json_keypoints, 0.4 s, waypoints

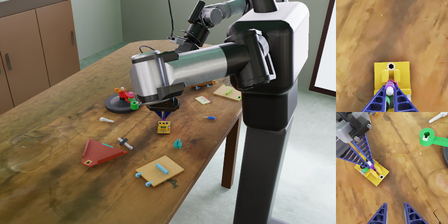R 359 -45 172, 20 71 -68, 92 -37 -11, 20. L 337 86 52, 22 -45 -87, -90 -43 -1, 10. Camera -241 1130 788, 40 -76 -51, -88 -47 0
{"right": {"points": [334.8, -130.5, 252.8, 340.3, -38.1, 173.8, 377.3, -52.8, 169.4]}, "left": {"points": [310.9, 140.4, 155.9, 323.7, 79.9, 51.9, 351.1, 92.9, 52.1]}}

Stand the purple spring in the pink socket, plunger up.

{"right": {"points": [335.4, -130.3, 253.1, 340.2, -37.9, 174.0, 377.3, -52.7, 169.3]}, "left": {"points": [309.2, 139.8, 144.8, 326.5, 82.0, 40.6, 344.6, 90.6, 40.7]}}
